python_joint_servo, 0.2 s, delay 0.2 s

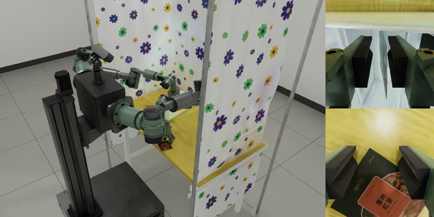R joints -7 86 -11 -100 58 73 103, 350 -89 16, 30 8 -95, 29 -96 1, 43. L joints 17 94 -25 -62 -46 99 12, 580 130 79, 27 20 -94, -95 -9 -29, 16. Camera -550 -1271 1293, 48 67 -56, 81 -59 0
right.servo_j([-0.126, 1.505, -0.197, -1.750, 1.005, 1.275, 1.792])
right.gripper.move(0.043)
left.servo_j([0.302, 1.638, -0.432, -1.078, -0.810, 1.735, 0.214])
left.gripper.move(0.016)

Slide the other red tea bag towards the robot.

right.servo_j([-0.134, 1.518, -0.203, -1.806, 0.982, 1.312, 1.865])
right.gripper.move(0.042)
